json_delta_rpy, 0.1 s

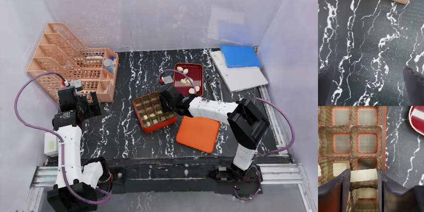R 325 3 80, 66 27 -70, 37 -93 -1, 35. L 241 365 177, 68 17 -71, 24 -97 0, 92. Camera -195 21 954, 51 2 -86, -1 -100 -3

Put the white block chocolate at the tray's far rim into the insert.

{"right": {"grip": 0.36}, "left": {"grip": 0.96}}
